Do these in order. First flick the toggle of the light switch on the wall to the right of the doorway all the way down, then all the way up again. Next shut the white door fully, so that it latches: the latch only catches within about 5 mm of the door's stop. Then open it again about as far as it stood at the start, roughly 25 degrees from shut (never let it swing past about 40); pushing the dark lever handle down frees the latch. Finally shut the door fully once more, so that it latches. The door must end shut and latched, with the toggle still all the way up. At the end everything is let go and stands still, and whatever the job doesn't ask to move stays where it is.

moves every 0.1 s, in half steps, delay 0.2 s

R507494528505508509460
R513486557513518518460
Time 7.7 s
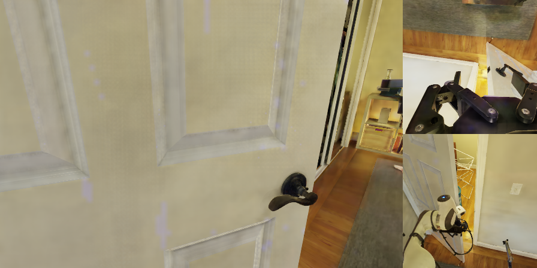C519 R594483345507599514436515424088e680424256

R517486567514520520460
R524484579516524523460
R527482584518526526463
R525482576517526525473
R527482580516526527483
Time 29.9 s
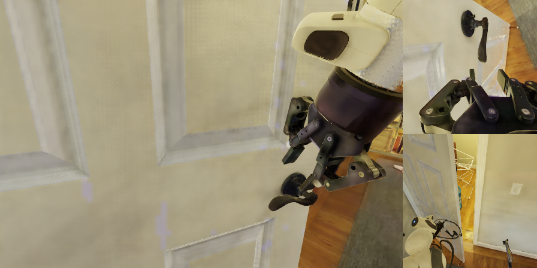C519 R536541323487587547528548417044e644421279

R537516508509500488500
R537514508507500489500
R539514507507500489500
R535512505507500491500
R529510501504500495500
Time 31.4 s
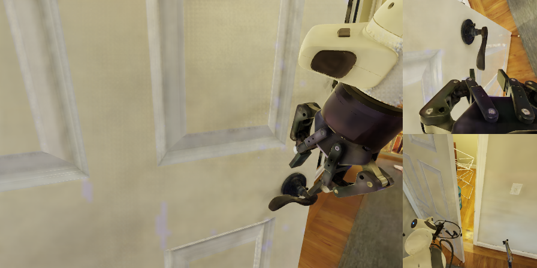C519 R541543324491586551531551420044e644421279

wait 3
R496502498
R496502498
R496502498
R497502499
hold
R496526512
R493548523
R489568537
R486582543
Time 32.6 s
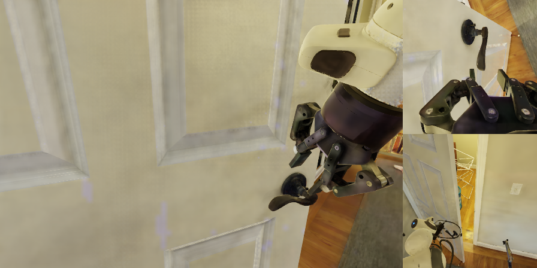C519 R541544325491586550531551419044e642422280

R481588551
R477590556
R473578553
R473564544
R474548534
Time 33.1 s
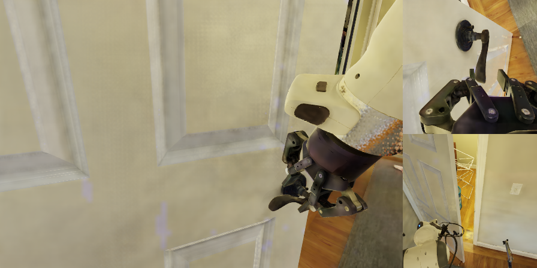C519 R541558332492586550531550419044e634425287

R475528524501500502460
R480514517501500502460
R482504513501498502460
R486502511501498502470
R488502507501498502480
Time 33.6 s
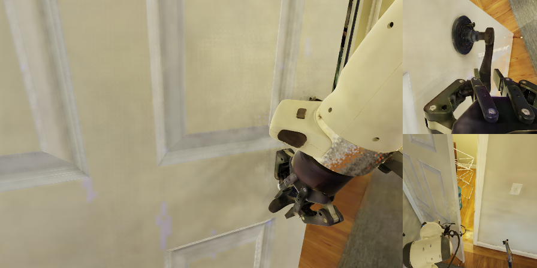C519 R540564335492586550531549419026e629428292

R488502507501498502479
R488502507501498502479
R488502507
R488502507
R490502506
R489502504
R481498530500494500490
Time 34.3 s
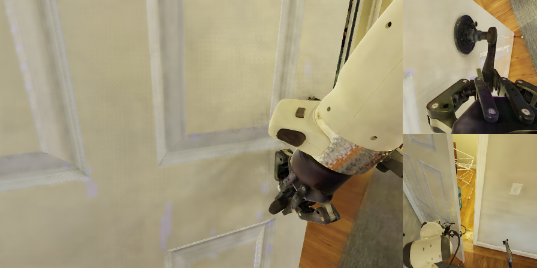C519 R539564336492586550531550419021e629428292

R470494555500490500490
R462492576500486500490
R453490593500482500490
R448490601498480501490
R445492603500480500490
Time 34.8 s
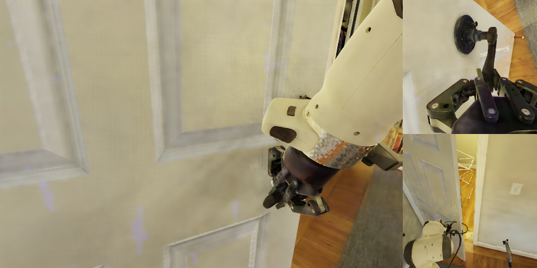C519 R537564344490586550535550421021e627430295

R456492575500486500490
R454494572500486500490
R453494570500484500490
R449494575498482501490
R458494558498486501490
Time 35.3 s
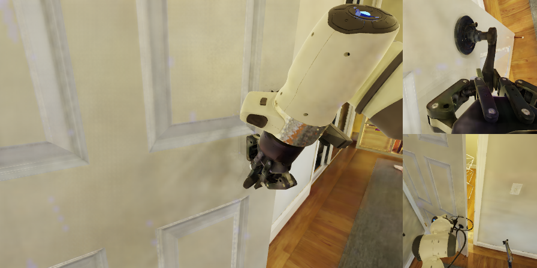C519 R530564358486586549542550424021e624434302

R452496564498486501490
R448496566497484499490
R444496573497484499490
R452496556497486499490
R447496560497486499490
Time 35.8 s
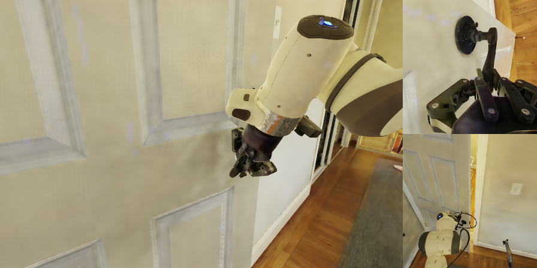C519 R524563371481586548548551428021e621439308

R444498562496484500490
R439498569496484500490
R449498551496486500490
R442498555496486500490
R439498557496484500490
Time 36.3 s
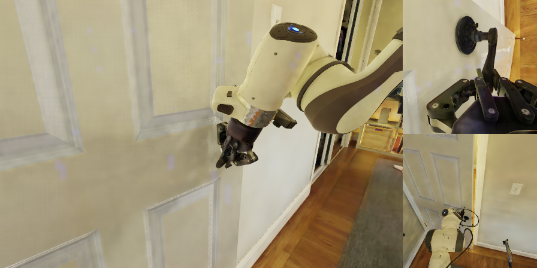C519 R515563384477585547555551434021e618446316

R436498561496484500490
R445498549496486500490
R447500543496488500490
R453500535495490499490
R457500530495492499490
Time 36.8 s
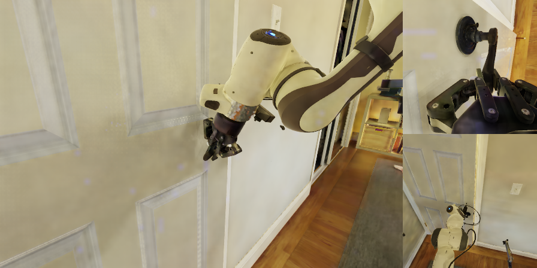C519 R507563394473585545559552438021e616453322

R463500524495492499490
R466500518495494499490
R472500512493494500490
R476500510493496500490
R476500507493496500490
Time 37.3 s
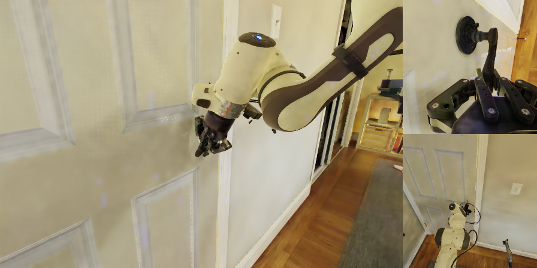C519 R501563401471585545562552442021e614460326

R478500506492496498490
R476498507493496500490
R476498507493496500490
R476498507494498501490
R477496509495498503490
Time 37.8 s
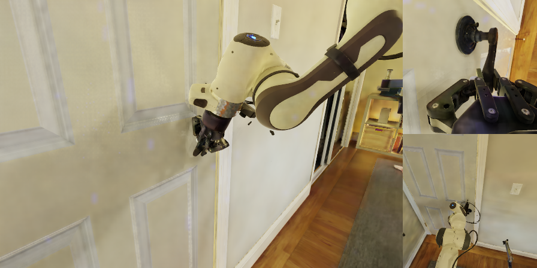C519 R500563402471585543564551443021e613462328

R477496509495498503490
R477496509495498503490
R477496509495498503490
R477496509495498503490
R477496509495498503490
R477496509495498503490
R477496509495498503490
R477496509496498505490
R477496509496498505490
R477496509496498505490
R485506502508500493490
R492516495519502482490
R494524494532502472490
R499530494537504464490
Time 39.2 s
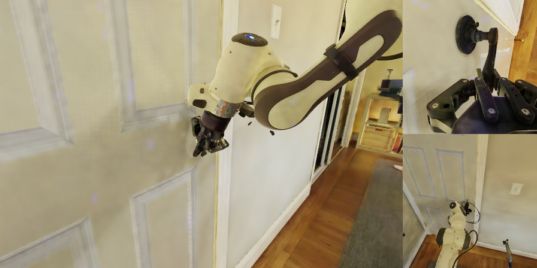C519 R500564402473585544566550444021e612462327

R500530496539506463490
R501530497539504463490
R501532502539504463490
R500532504539504463490
R501532506540504465490
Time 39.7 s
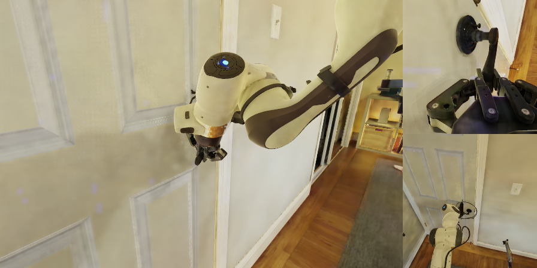C519 R501569402493575566578546457021e601467318

R504534507538504466490
R509532499532506472490
R516530492525506476490
R531522465513512487490
R547518442502516496490
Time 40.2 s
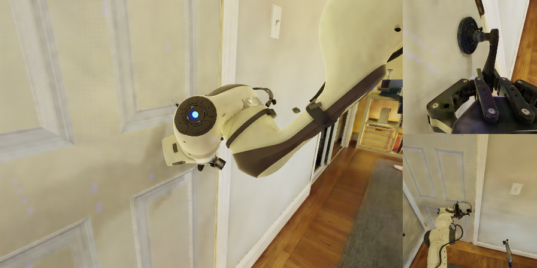C519 R503572404507558581586538466021e594474311

R562516421496520500490
R560518425492516502490
R568516408485518509490
R572512394477518516490
R578508381470520520490
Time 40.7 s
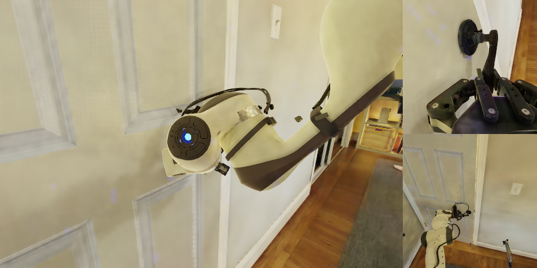C519 R508572399513552584584539463021e592472307

R571512392473518516490
R571510385470518520490
R570510379469518523490
R570506372469518526490
R560510390471516522490
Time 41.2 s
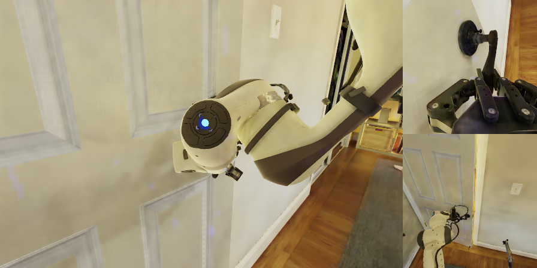C519 R516570387514560579576544453021e597460304

R560508382471516522490
R558506379470516525490
R560504371468516528490
R550508389472514524490
R550506381472514524490
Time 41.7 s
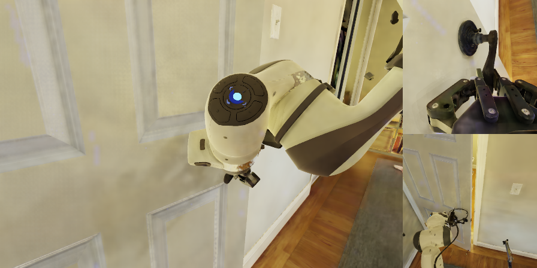C519 R523568374512569572566549443021e604449300

R550504377473514525490
R552502369471516529490
R542504387474512523490
R540500380473514525490
R540498376474514527490
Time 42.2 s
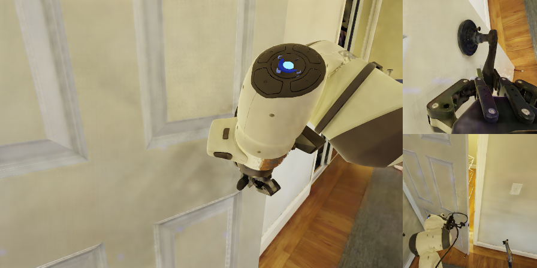C519 R530566361507576565554552434021e612440297

R540496369474516530490
R533498387475512524490
R531496384478512525490
R527496389478512525490
R525494394479510524490
